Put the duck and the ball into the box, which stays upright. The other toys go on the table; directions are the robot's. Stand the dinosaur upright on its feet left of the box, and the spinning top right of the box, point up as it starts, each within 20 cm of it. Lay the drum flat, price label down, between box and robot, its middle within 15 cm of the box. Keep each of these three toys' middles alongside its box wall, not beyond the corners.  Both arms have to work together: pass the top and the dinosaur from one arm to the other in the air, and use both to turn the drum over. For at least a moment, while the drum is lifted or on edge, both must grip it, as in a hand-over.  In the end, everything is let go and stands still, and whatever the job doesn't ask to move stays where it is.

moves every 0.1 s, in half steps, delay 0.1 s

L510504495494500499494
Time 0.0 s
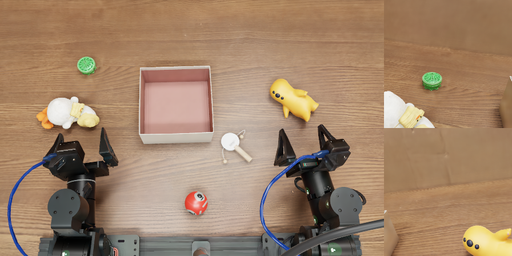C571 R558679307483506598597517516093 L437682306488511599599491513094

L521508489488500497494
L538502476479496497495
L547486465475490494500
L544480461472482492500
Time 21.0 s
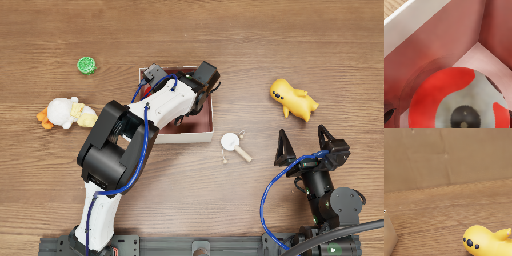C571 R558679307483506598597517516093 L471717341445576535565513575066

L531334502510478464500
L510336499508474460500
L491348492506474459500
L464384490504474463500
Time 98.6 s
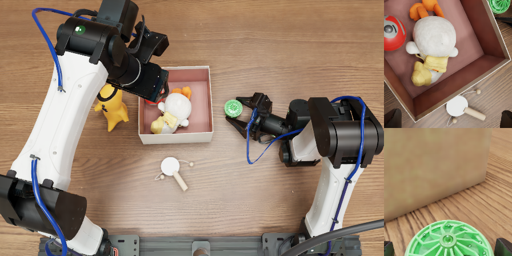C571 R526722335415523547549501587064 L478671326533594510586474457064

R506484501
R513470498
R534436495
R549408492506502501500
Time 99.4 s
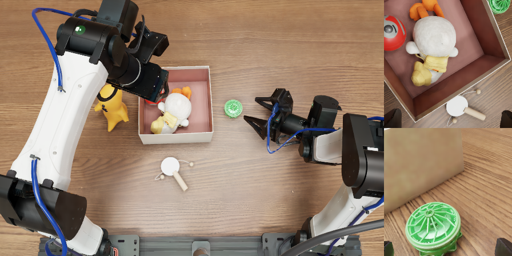C571 R539715333418530549554514583064 L478671326533594510586474457064

R547422535534488497500
R539428533534488497500
R532432529534488497500
R526436527532488498500
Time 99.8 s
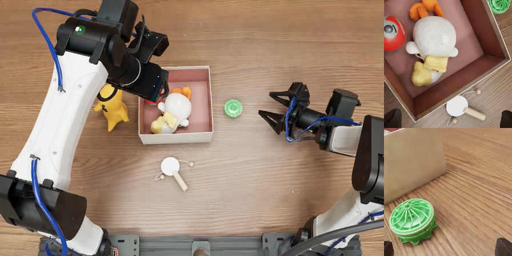C571 R548712335417529548554514583064 L478671326533594510586474457064

R521440524530490497500
R516444524528490496500
R514446523525492497500
R516446524527492498500
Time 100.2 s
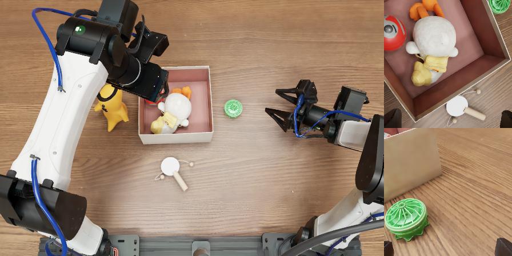C571 R551710336416528548552512584064 L478671326533594510586474457064

R518448525525494497500
R518448525524494498500
R513452522523494497500
R506454520523494497500
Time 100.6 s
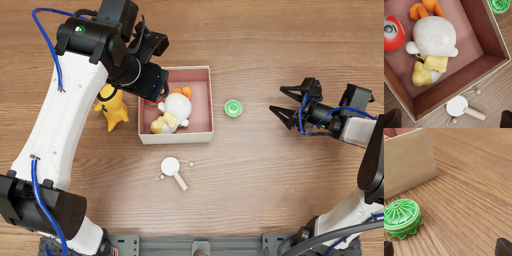C571 R554709337417527548552510585064 L478671326533594510586474457064

R503458518520494498500
R503458518520494498500
R503458518519494500500
R503458518519494500500
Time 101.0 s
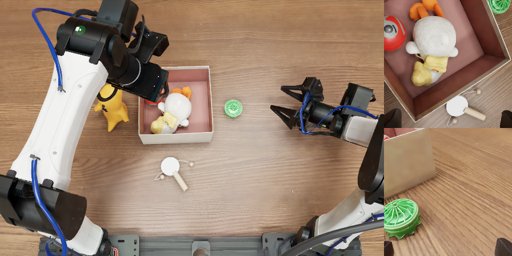C571 R554708338416527548552509585064 L478671326533594510586474457064

R502464513516496500500
R500474507512498500500
R500482504507498500500
R501490503
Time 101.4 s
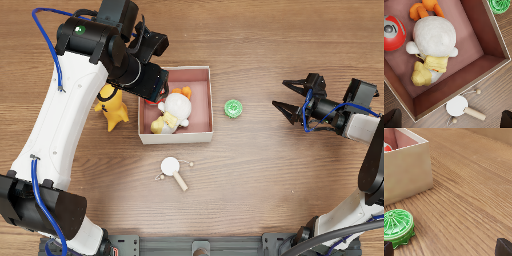C571 R554704340415523548550503587064 L478671326533594510586474457064

R501496503
hold
hold
hold
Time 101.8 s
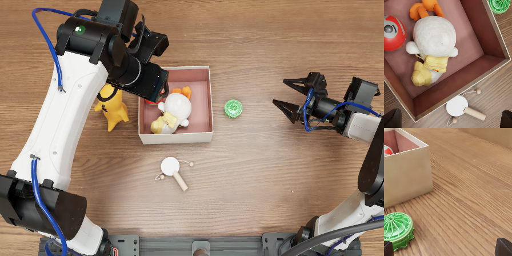C571 R554703340415523548549502587064 L478671326533594510586474457064

hold
hold
hold
hold
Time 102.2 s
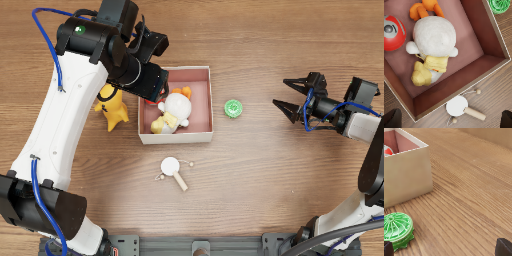C571 R554703340415523548549502587064 L478671326533594510586474457064

hold
hold
hold
hold
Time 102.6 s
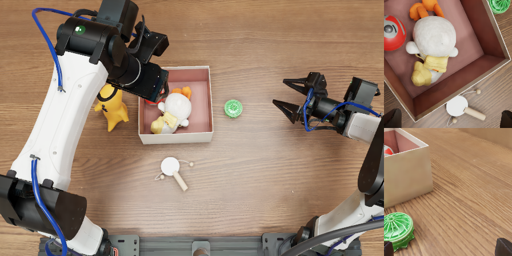C571 R554703340415523548549502587064 L478671326533594510586474457064

hold
hold
hold
hold
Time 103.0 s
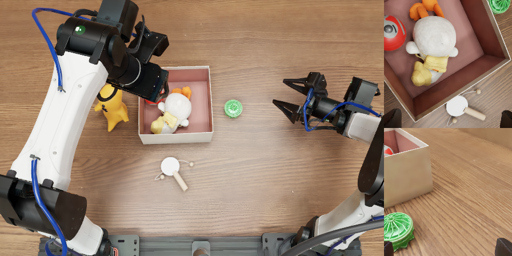C571 R554703340415523548549502587064 L478671326533594510586474457064

done
